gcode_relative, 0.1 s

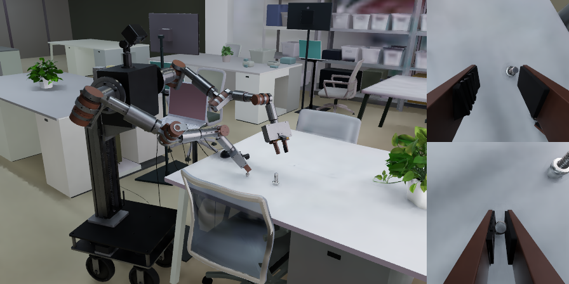R 575 117 50, 55 32 -77, 51 -86 1, 10. L 749 125 173, 37 -33 -87, -67 -75 0, 44. Camera 1027 -1680 875, -32 88 -34, 94 34 0

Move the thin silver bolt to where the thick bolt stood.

T1 G91 G1 X0.2 Y0.2 Z-1.1 A0.0 B0.0 C0.0 S0.0
T2 G91 G1 X0.0 Y0.0 Z0.0 A0.0 B0.0 C0.0 S43.3
